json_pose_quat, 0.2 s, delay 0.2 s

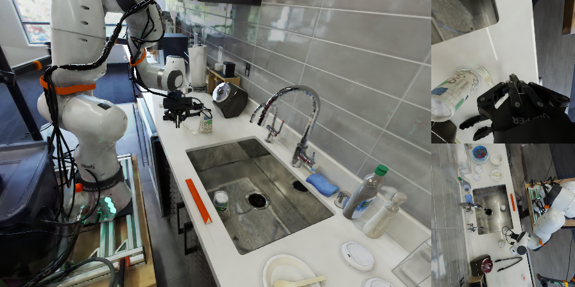R 331 371 233, -1 0 -100, -97 26 1, 9. Camera 123 -592 803, 34 75 -57, 93 -37 6
{"arm": {"position": [0.331, 0.371, 0.233], "rotation": [0.003, 0.610, -0.792, -0.002], "gripper": 0.009}}

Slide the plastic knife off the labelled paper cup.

{"arm": {"position": [0.318, 0.374, 0.208], "rotation": [-0.001, 0.606, -0.795, -0.001], "gripper": 0.000}}
